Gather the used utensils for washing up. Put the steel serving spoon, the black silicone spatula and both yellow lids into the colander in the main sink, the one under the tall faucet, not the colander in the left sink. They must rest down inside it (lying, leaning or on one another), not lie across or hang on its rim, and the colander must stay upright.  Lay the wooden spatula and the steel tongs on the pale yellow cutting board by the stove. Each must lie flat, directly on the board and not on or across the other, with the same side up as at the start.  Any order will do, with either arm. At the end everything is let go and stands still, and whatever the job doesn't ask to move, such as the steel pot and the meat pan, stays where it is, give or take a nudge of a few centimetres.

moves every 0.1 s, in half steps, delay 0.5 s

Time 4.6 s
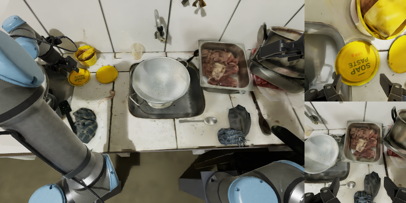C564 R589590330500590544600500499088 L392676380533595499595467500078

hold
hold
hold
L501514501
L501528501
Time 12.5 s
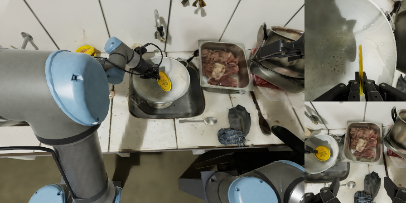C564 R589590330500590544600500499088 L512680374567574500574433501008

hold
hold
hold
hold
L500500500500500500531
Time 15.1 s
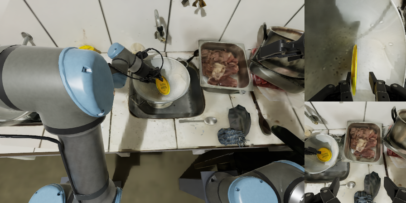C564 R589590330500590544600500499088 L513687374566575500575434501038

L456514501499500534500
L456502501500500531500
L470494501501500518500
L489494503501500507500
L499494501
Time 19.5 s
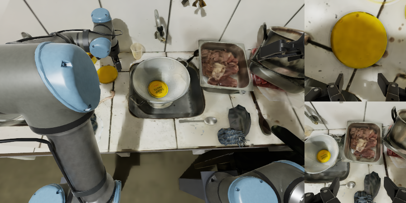C564 R589590330500590544600500499088 L451681395500600500458500591070

L473504484500508500500
L466498480500514500500
L461494477500520500500
L461496477500520500500
L459496478501520499500
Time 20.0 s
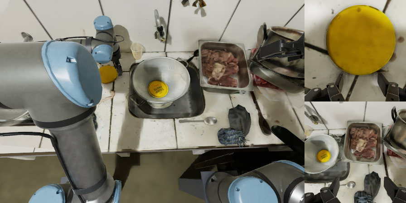C564 R589590330500590544600500499088 L451688394500600500459500591070

L459496478503518500500
L459494481503518500500
L459496481500520500500
L456496484500520500500
L455496482500520500500
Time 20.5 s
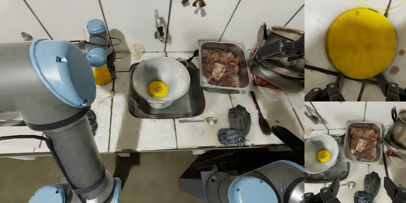C564 R589590330500590544600500499088 L444689389500600499471501596070

L458494485501518501500
L458496488500518500500
L459496489500518500500
L456496489500518500500
L456496489500520500500
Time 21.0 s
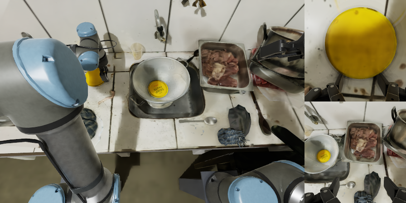C564 R589590330500590544600500499088 L433689384500600499488501599070

L452496491500520500500
L452496494501520499500
L453496492501518499500
L455496496503518500500
L455496496501518501500
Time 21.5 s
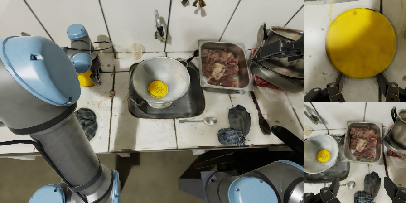C564 R589590330500590544600500499088 L425689381500600499501501600070

L470496498501512501500
L487496498
L500476500500512500500
L500456500500524500500
L489446503504546496507
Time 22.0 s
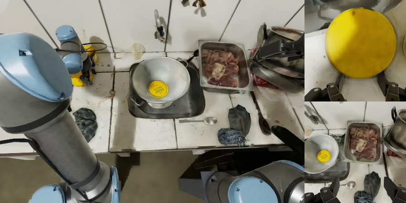C564 R589590330500590544600500499088 L414689379500600500518500598070

L477450502509558494507
L459456504514578489507
L450458501516588488500
L441468505519598482500
L438474507519600479500
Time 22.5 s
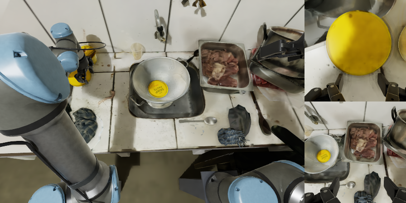C564 R589590330500590544600500499088 L412685379500600499530500595070

L433490514515598472500
L435504519509594466500
L443514519505578468500
L450516518505566473500
L464514512503546480500
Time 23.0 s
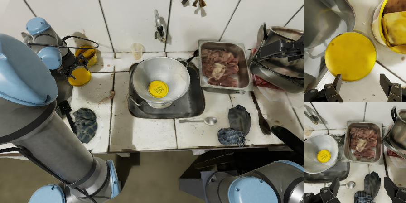C564 R589590330500590544600500499088 L403676380513599507581485556077

L472510511503534486500
L486504505502516493500
L491500503500506497500
hold
hold
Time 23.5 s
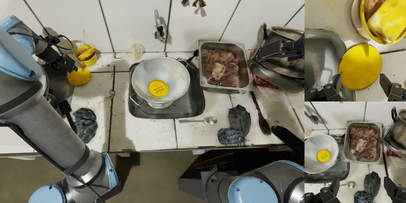C564 R589590330500590544600500499088 L390678383538593497593462496077

hold
hold
L499514501
L501528501
L504540501
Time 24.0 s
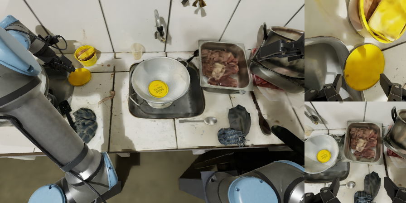C564 R589590330500590544600500499088 L387679384542591493589458485077

L507540499
L510534499
L510528499
L513524499
L513524499
L511516497
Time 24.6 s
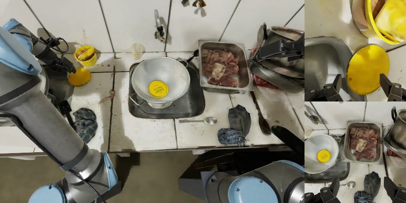C564 R589590330500590544600500499088 L387683384541591493590458486077

L506508497
hold
hold
hold
L503500500500502500460
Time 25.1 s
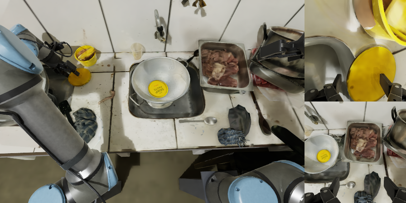C564 R589590330500590544600500499088 L389689384541591493590458486077

L501498501500502500460
L500498500500500500460
L499500501500500500460
L499502499500500500460
L499500499500500500460
L499502499500500500460
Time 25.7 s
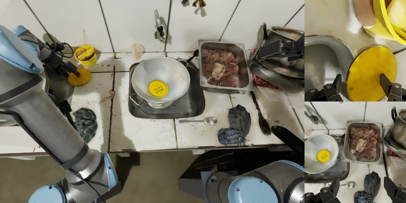C564 R589590330500590544600500499088 L389690384542591493589458485069

hold
hold
hold
hold
L500496497
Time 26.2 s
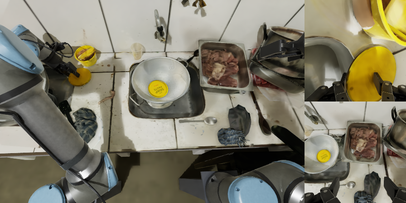C564 R589590330500590544600500499088 L390690384542591493589458485056

L501490499500500497490
L503484497
L501482499500500497460
L500482500500500497460
L500482500500500497460
L501480501499500496460
L503476500500500494460
L504472499500500492461
L506470497499500490465
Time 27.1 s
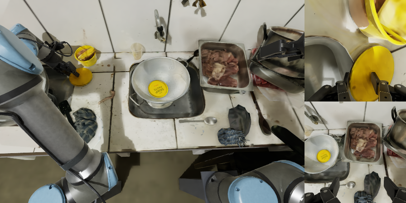C564 R589590330500590544600500499088 L390687384543590493589456485046

L506468500497500489468
L506468500497500489472
L507468499499500490475
L510464496499500490478
L514452495499500487480
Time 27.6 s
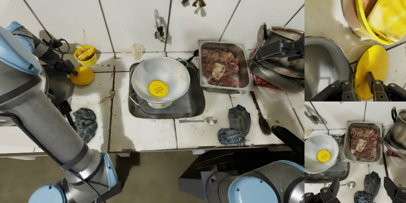C564 R589590330500590544600500499088 L392683384548588492586452486030

L517444495499500487482
L521444493499500487485
L524446493499500487487
L543448492499498490490
L554448492499496493492
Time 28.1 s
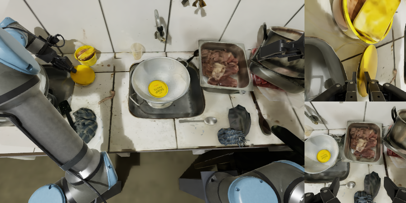C564 R589590330500590544600500499088 L394675383555583490582444486017

L588446490499494496493
L609446486500494494493
L632448487501494496493
L635452487500492497493
L642464488500492497493
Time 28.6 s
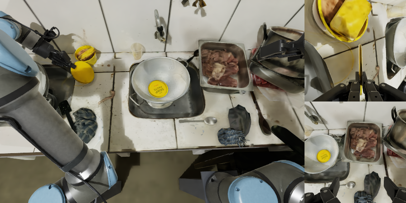C564 R589590330500590544600500499088 L401664381563577490576436488007

L643472487499492499493
L646484490501494499493
L644490491500494500493
L646498492500494500493
L647500491500492500493
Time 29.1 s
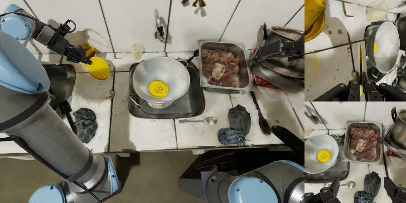C564 R589590330500590544600500499088 L427653379566575493574433492007

L647502491501492501493
L647502491500492500493
L642520491500494500493
L639536491500494500493
L622572493
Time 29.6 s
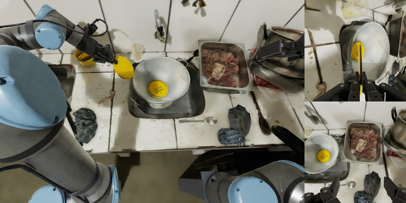C564 R589590330500590544600500499088 L464650376567574497574433497007

L608594496
L583606497
L574602496
L550582497
L537566498
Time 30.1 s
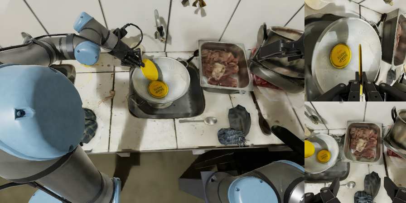C564 R589590330500590544600500499088 L493655375567575501575433500007

L517546497
L510538499
L501534499
L501534499
L501522499
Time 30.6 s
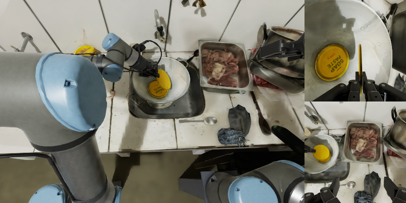C564 R589590330500590544600500499088 L510676374567575501575433501007

L501510499
hold
hold
hold
L500502500500500500531
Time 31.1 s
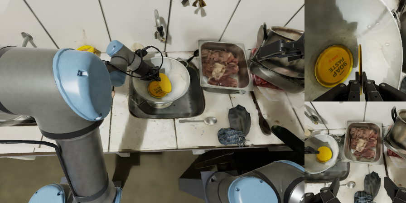C564 R589590330500590544600500499088 L512684374567575501575433501007

L500502500500500500531
L500500500500500500531
L500500500500500500520
L500500500500500500507
hold
hold
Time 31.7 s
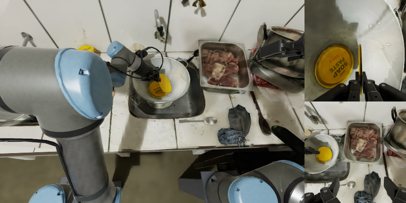C564 R589590330500590544600500499088 L512685374567575501575433501018

hold
hold
hold
hold
hold
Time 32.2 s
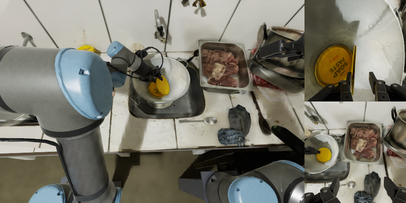C564 R589590330500590544600500499088 L512685374567575501575433501038

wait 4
L494512500500500511500
L489524500500500525500
L480538500499500537500
L476540501499500537500
L466536502499500537500
L459530501499500537500
L456514501501500535500
L456502501501500533500
L472492502501500518500
L489494503500500508500
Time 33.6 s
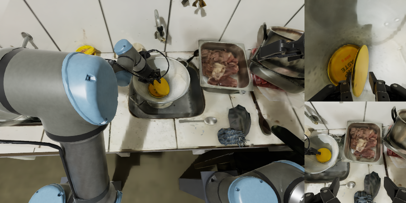C564 R589590330500590544600500499088 L508691374549587500587451501038

L500496503
L500496503
hold
hold
R507508496497500500460 L499480501
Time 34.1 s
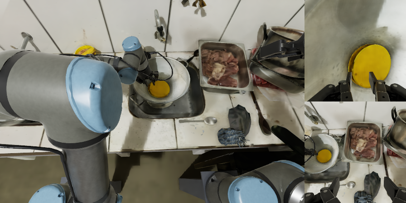C564 R589590330500590544600500499088 L500694374528596500596472501038

R516516493497500500460 L499460501500498503500
R531534486493500501460 L496426501501494504500
R540546481492500500470 L494406503501492507500
R560568473486502500484 L476386493500490508500
R573582466483502500495 L459380484500486511500
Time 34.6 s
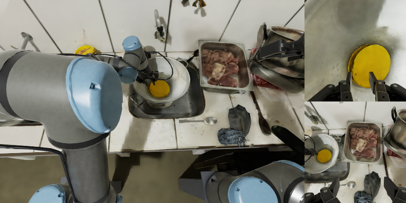C564 R589590330500590544600500499087 L500694374527596500596473501038

R587596460480502500500 L420408463501482513500
R591600456479500501500 L393438450503480511500
R594604456477500500500 L374468439501480510500
R594604456479502501500 L372472437503480509500
R588600459480502500500 L372478437503480509500
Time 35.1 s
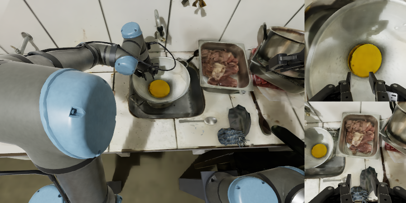C564 R600602325500593537600500498043 L496673372522598501597478507038

R586594459480502500500 L372478437504480510500
R568576467483500500500 L372478437504480510500
R557562473486500500500 L372480437503480511500
R538542482492500500500 L372486437503480509500
R529532486494500500500 L371494436501480510500
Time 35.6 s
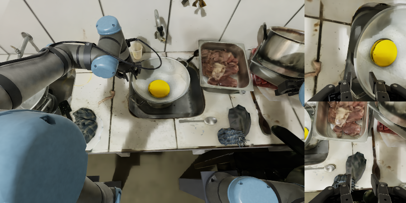C564 R619622316500598522600500498043 L473663361514599505597485521038

R513516493 L371508436503482509500
R506508497 L372516437503484509500
L375532437501486507500
L378540437501486507500
L381550440501488507500
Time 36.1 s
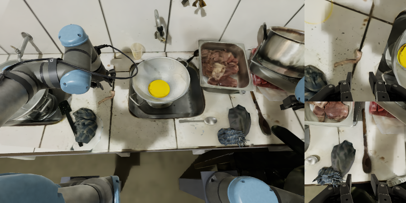C564 R633637310501599511600500497043 L444659347505599509593492536038

L382552442503488506500
L396548447501490504500
L410544453501490504500
L437532466500492503500
L452526474500494503500
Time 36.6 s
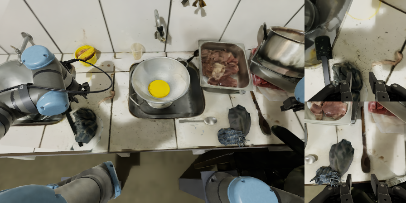C564 R634639309501599511600500497043 L415665333498599511588497547038

L476512487
L490506493
hold
hold
R489504500499508501500
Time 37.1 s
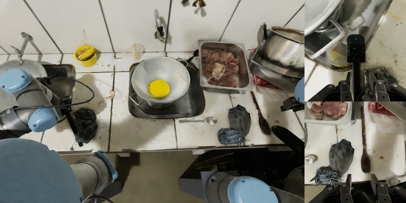C564 R634639309501599511600500497043 L394674322493599512585499553038

R479508501499516501500
R455514502499530501500
R441518505499538501500
R416526506497556503500
R402532508496566504500
R385538508496578504500
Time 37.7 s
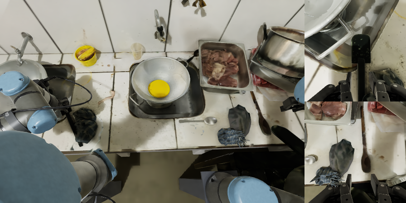C564 R633639309500599510600500495043 L392675321493599512584500554038

R380542511496582504500
R375546509496586504500
R375548509496586504500
R378554509497578503500
R384562509497572503500
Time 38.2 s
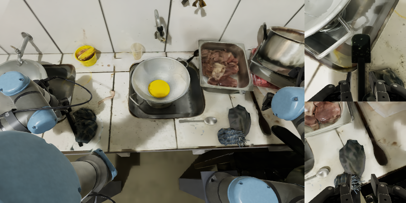C564 R616645310502600507590502456043 L392675321493599512584500554038

R391572508497560503500
R395578507499556504500
R408574506499544504500
R419566506497540503500
R441548505497528503500
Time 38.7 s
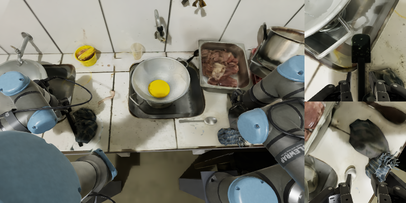C564 R588656313502600503544502410043 L392675321493599512584500554038

R455538502499522501500
R477518500500510500500
R489508500
hold
hold
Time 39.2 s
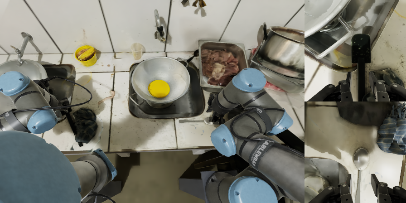C564 R566674315500600500503500400043 L392675321493599512584500554038

hold
hold
R500514500
R501530496
R503542494
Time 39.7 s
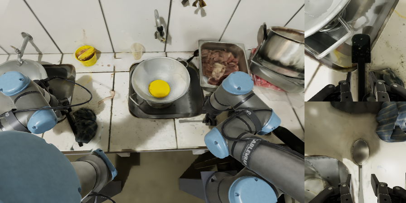C564 R563676314500600500499500400043 L392675321493599512584500554038

R503538494
R503532497
R503526497
R501524499
R503524497
R503516497
R503508497
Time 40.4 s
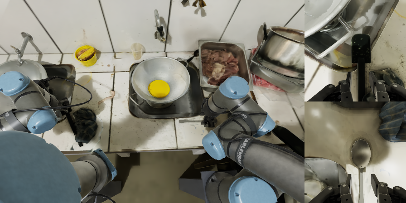C564 R563682314500600500499500400043 L392675321493599512584500554038

hold
hold
R501502499500500500460
R501502499500500500460
R501500499500502500460
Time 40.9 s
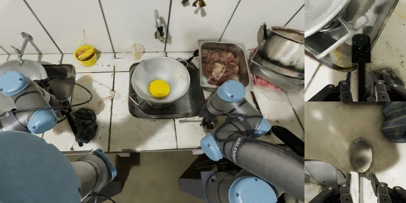C564 R563687314500600500499500400043 L392675321493599512584500554038

R501500499500502500473
R500500500500500500488
R500500500500500500494
R500500500500500500494
R500500500499500501494
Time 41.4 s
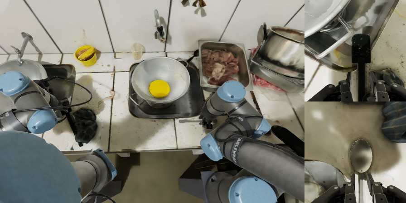C564 R563687314500600500499500400020 L392675321493599512584500554038

hold
hold
hold
hold
hold
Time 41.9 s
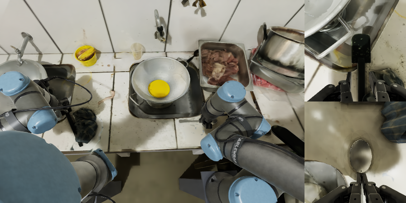C564 R564687314500600500499500400007 L392675321493599512584500554038

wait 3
R500480500
R500458500
R494434506
R490426510
R473424535504506499494
R455428554507510499494
R435434582510514499494
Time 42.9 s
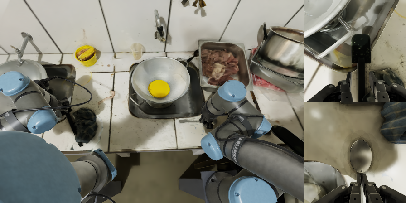C564 R564685314500600499499499400007 L392675321493599512584500554038

R425436592508516500494
R416454606508516500494
R411470609507514499494
R409500613509512497494
R409518610507512499494
